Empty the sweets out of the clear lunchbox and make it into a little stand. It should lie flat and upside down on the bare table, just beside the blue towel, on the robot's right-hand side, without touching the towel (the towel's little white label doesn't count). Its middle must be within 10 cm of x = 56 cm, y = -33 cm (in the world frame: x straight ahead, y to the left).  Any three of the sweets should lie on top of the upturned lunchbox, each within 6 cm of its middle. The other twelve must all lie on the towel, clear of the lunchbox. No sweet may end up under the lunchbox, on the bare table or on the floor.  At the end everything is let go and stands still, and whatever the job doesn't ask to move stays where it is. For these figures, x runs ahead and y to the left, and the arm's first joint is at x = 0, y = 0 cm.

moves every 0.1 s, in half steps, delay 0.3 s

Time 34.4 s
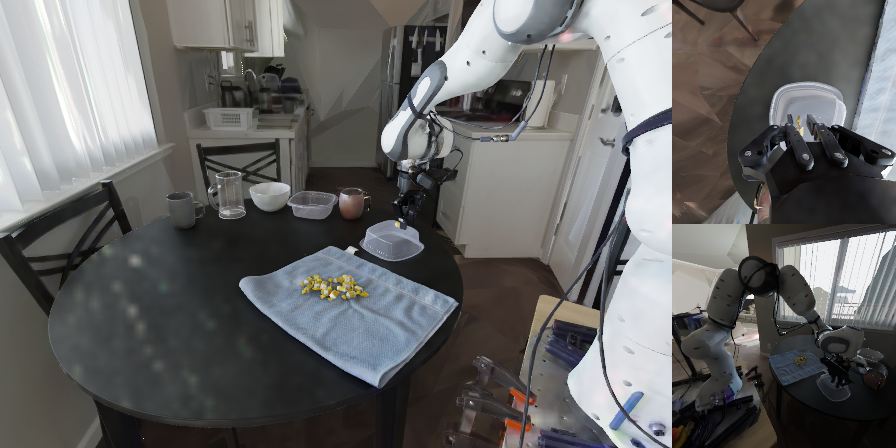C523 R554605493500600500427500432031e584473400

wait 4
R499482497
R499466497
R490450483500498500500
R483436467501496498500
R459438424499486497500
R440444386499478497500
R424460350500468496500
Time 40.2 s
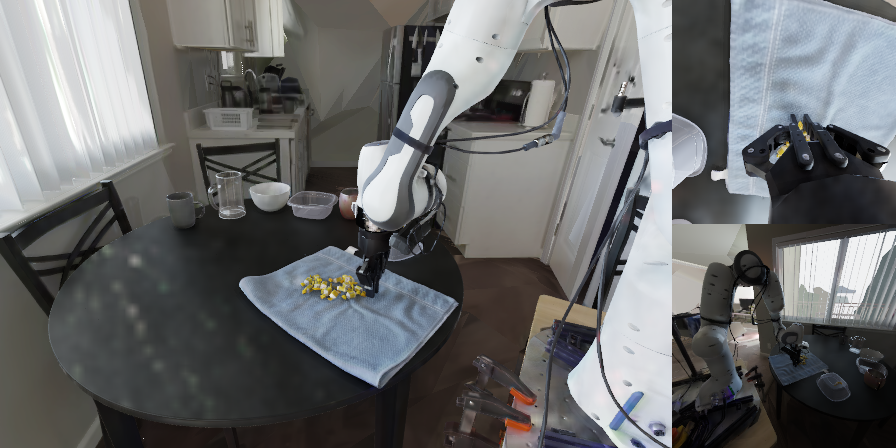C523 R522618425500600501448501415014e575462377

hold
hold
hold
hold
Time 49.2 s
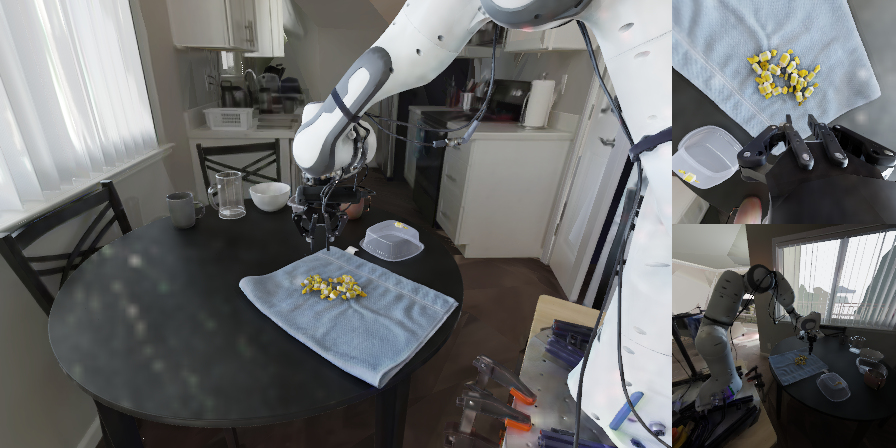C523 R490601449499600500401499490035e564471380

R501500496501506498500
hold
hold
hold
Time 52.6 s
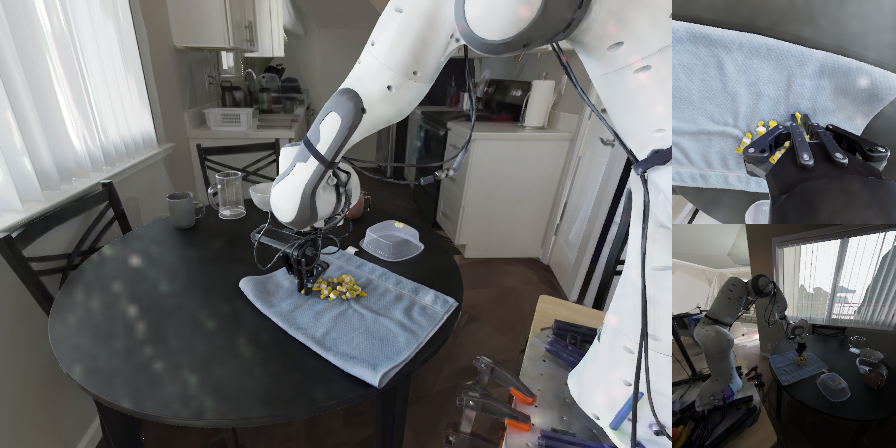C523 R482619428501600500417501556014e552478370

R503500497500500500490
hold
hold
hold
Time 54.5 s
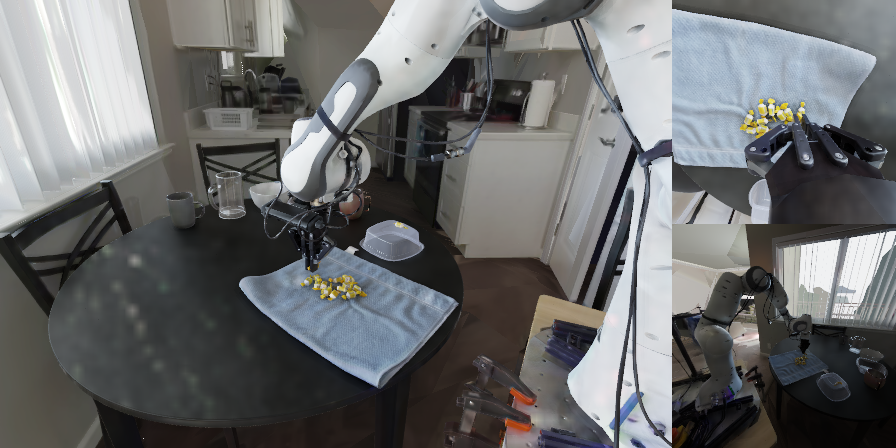C523 R488605438498600501419498559011e560471372

R622476632498494495490
R612480630498492495490
R601482630498492495490
R596486632498492495490
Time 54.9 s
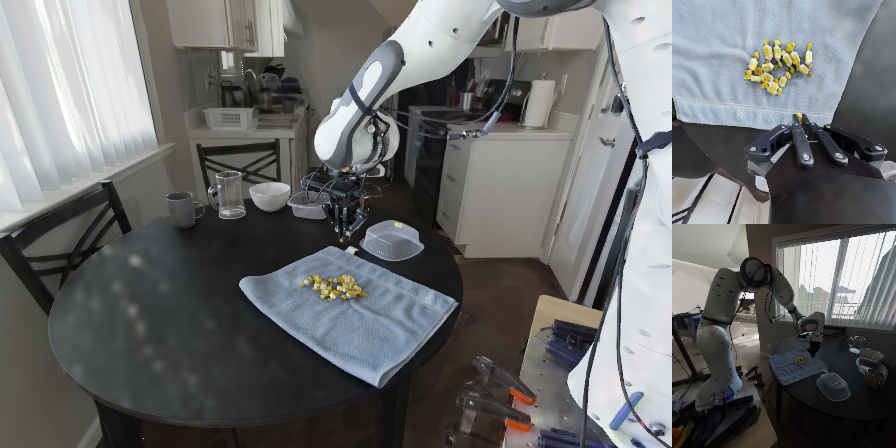C523 R511598461499600501419498559011e569467379

R584502625498494495490
R574516617497494497490
R551532593495494496490
R533544573495494496490
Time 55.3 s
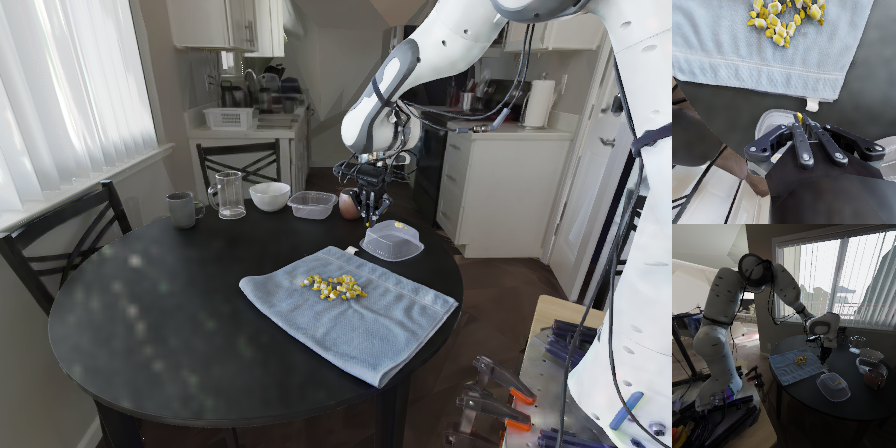C523 R528595479499600501419498559011e573468386

R511548547495494496490
R495550530497494497490
R486542518496494499490
R483532517498494499490
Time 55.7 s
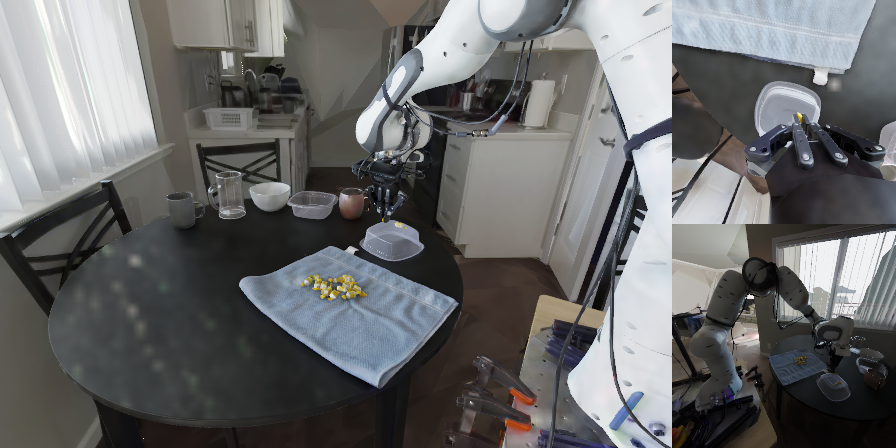C523 R538599490500600501419499559011e574473392

R486520518500494500490
R489510522
R489504522
R489502522
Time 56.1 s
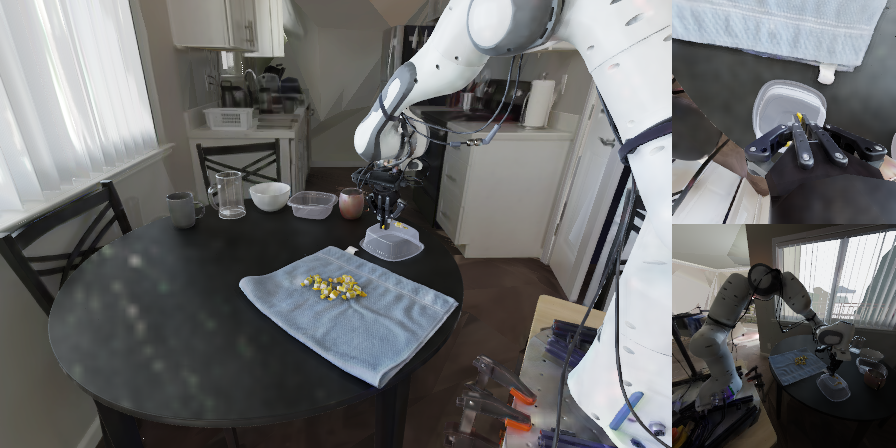C523 R537604490501600499419501559011e572476395

R490504520
R490504520
R493506517
R496506511
R498504506
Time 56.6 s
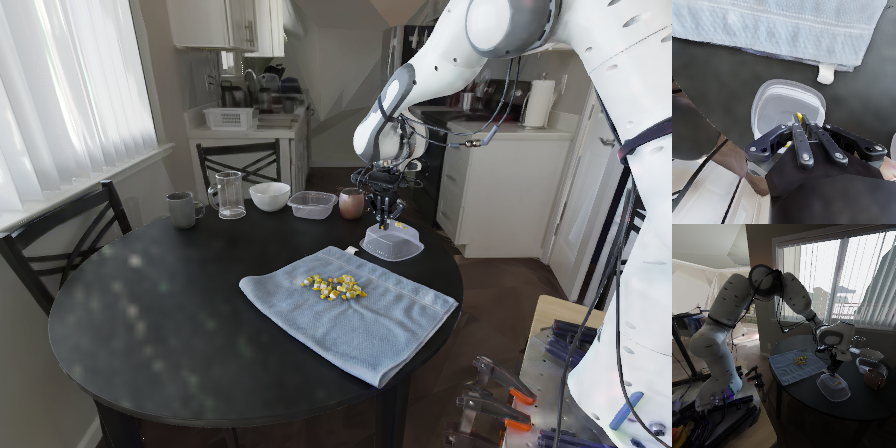C523 R537604491501600500418501558011e572476395

hold
hold
R501496496
R501496496
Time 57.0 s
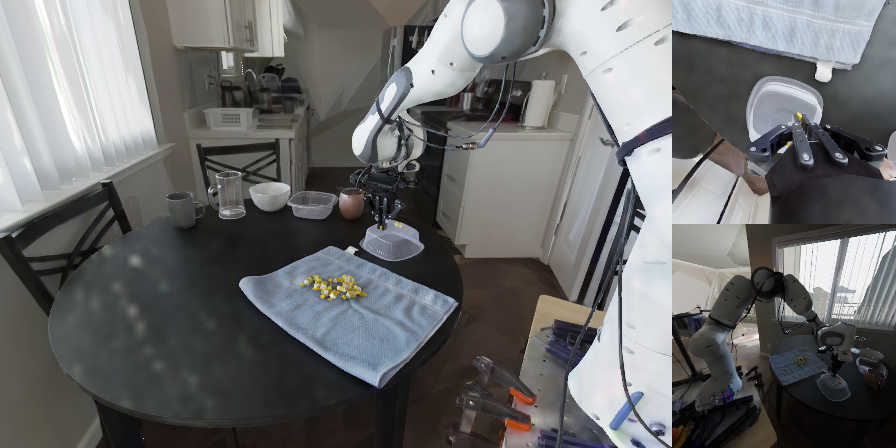C523 R536606493501600500418500557011e571478396

R502496494
R502496494
R502496494
R502496494
R501496496
R501496496
R501496498
R501496498
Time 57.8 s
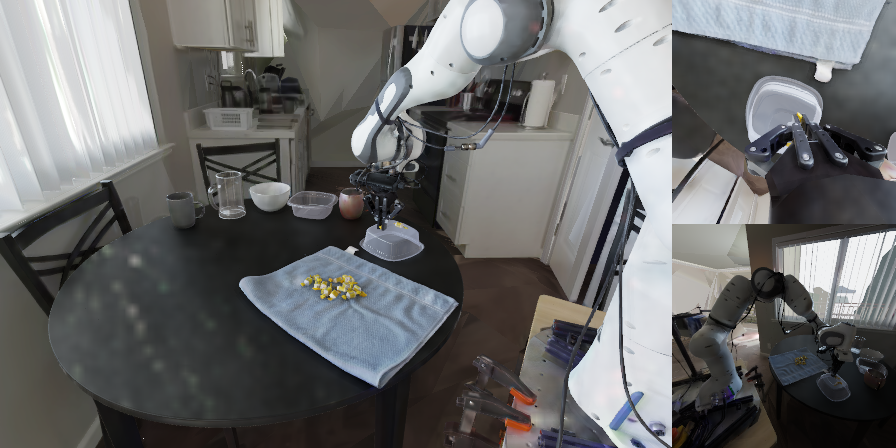C523 R536606493501600500417501556011e571478397

R501496498
hold
hold
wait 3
R503502499500500500519
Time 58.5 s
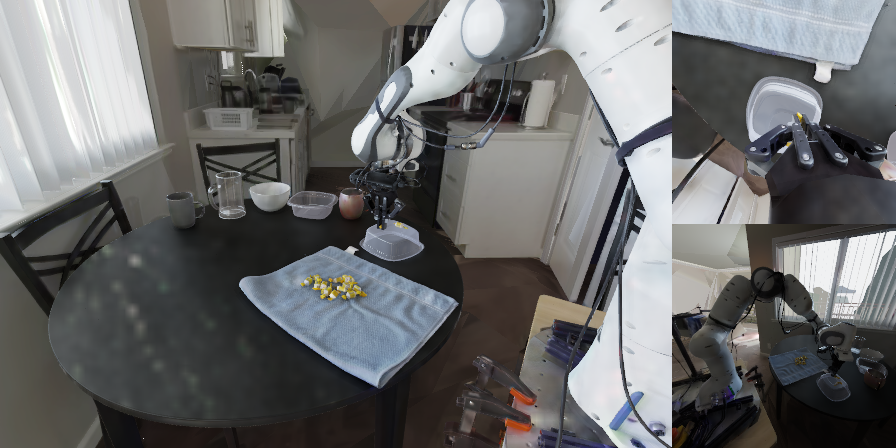C523 R536605493501600500417501556011e571478396

R503502499500500500519
R503502499500500500519
R501502498500500500509
hold
hold
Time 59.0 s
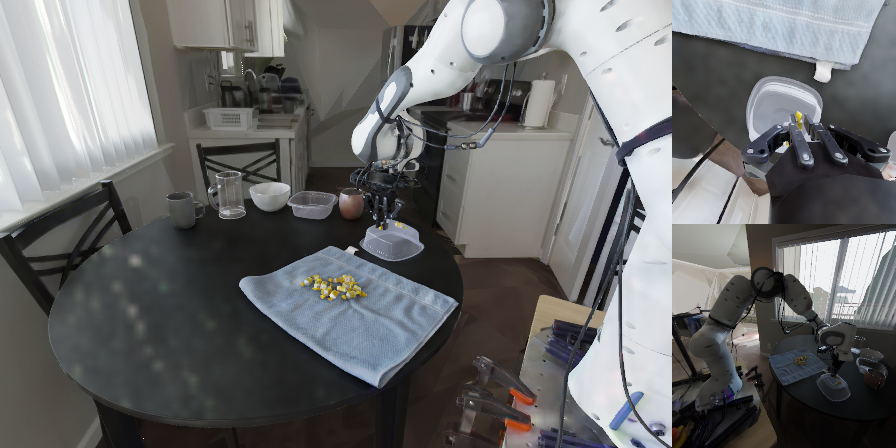C523 R536605493501600500418501557030e571478396

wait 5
R498484499
R498470499
R488452487
R478440474
R450442442499498497500
R425450412499496497500
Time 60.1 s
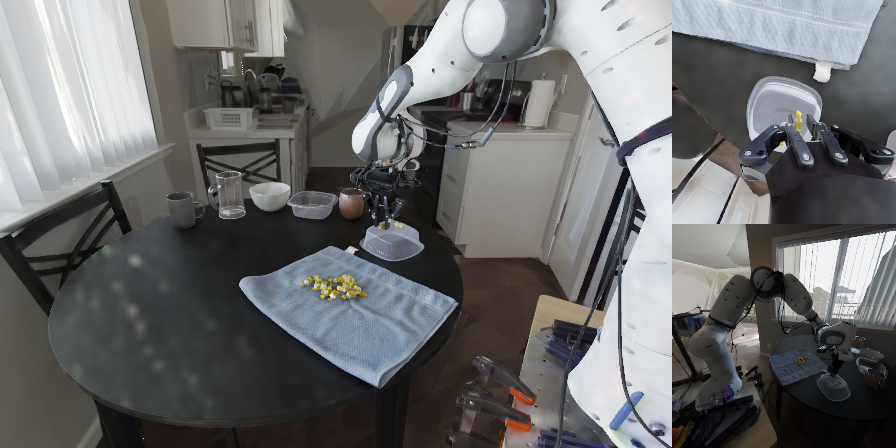C523 R535603493500600500418500557031e571477395

R400468383500496496500
R386484365500494494500
R380498356502494494500
R379508360504494495500
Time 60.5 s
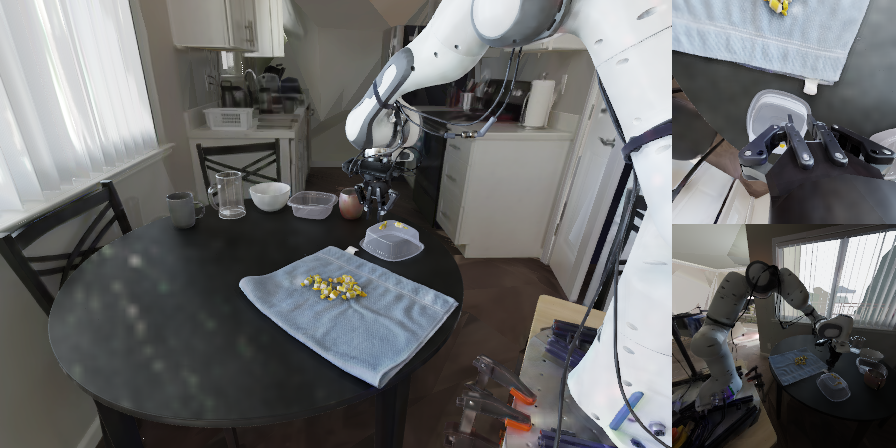C523 R525595484498600499416499554031e571472389

R380516367506494496500
R382522374506496496500
R389526388507498498500
R397530401507498498500
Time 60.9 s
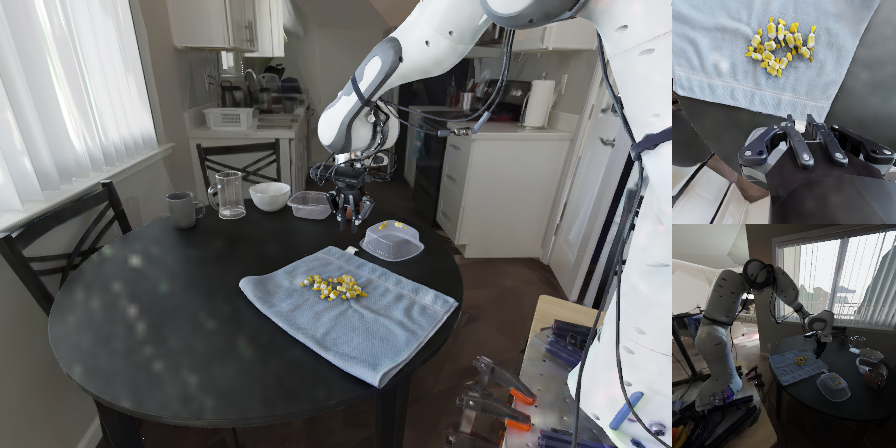C523 R507595463499600497413501550031e567469381

R423528433509500499500
R444528461509500499500
R469522492509502499500
R485518511507504498500
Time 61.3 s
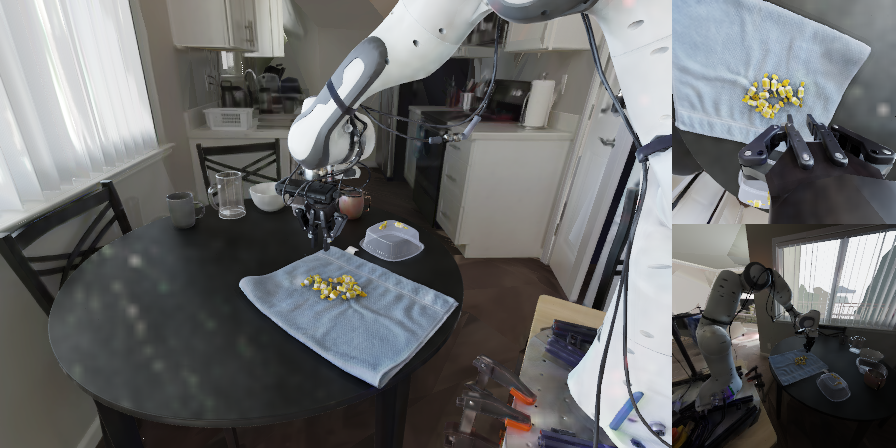C523 R490598443500600496412502547031e563469375

R492514520507504498500
R492510520507504498500
R492510520507504498500
R492510520507504498500
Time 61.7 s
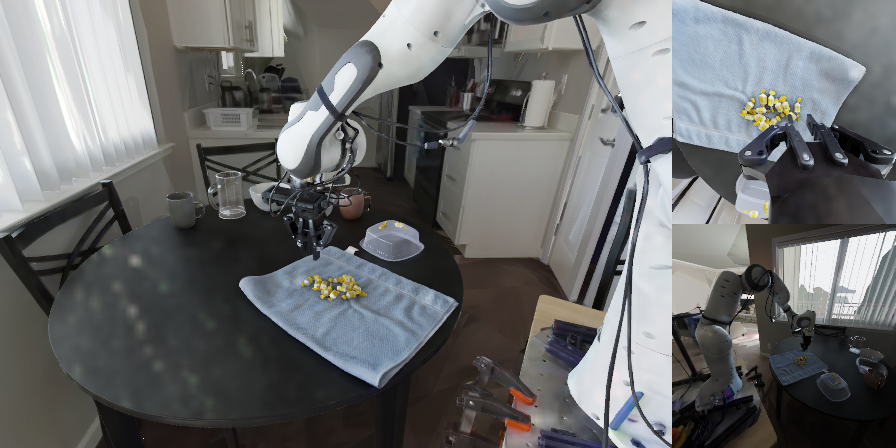C523 R486600437500600496411502546031e561470373

R491510518507502498500
R492508514
R492506510
R494502504
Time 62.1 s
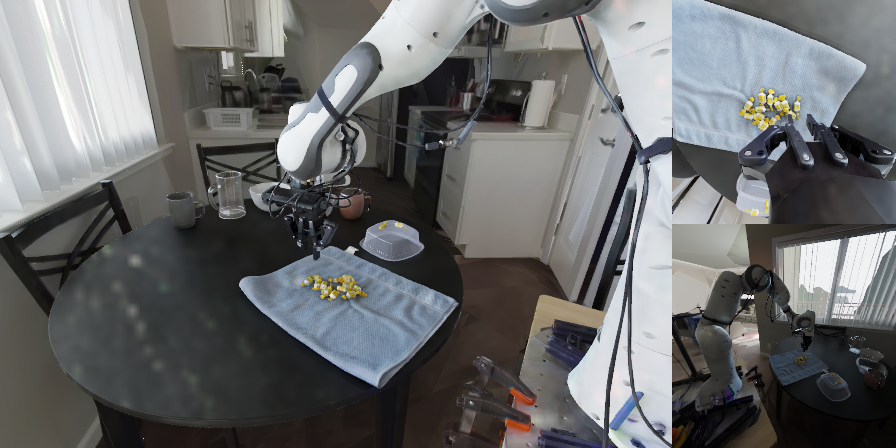C523 R486600438500600498412501547031e561470373

R497498501
R498496499
hold
hold
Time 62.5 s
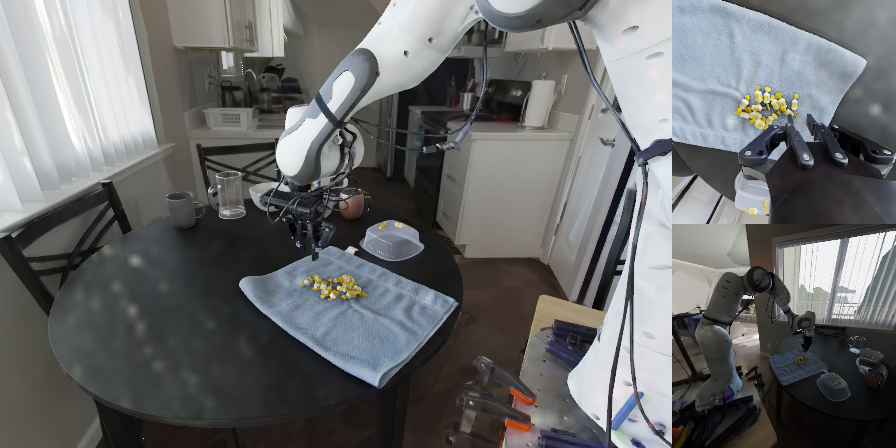C523 R484602440501600500412501548031e559472373

R503498497
R503498497
R503498497
R503498497
R503498497
R503498497
R503498497
R503498497
R503498497
R503498497
R503498497
R500508494
R499516491
R496538483498502499500
R491558479
R487570480
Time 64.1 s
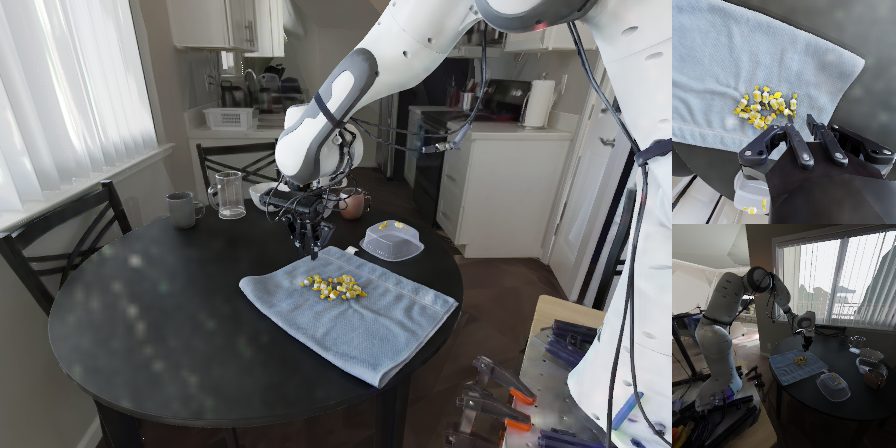C523 R484601440501600500412501547031e559472373

R482578484501504503500
R481576493503506503500
R482570497502506505500
R484556502502506505500
